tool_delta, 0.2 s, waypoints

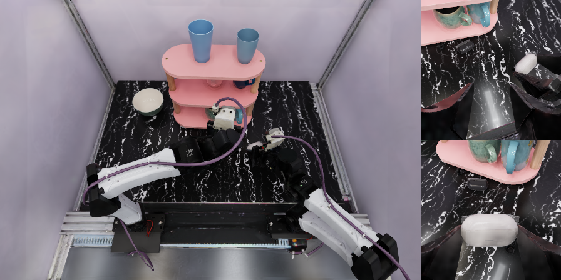R 172 792 420, -42 28 86, 90 7 42, 68. L 52 667 390, 32 48 82, 95 -11 -30, 49. Camera 973, -1 87 50, 100 1 0

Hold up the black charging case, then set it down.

R419574479469453510459 L481484563525507494502
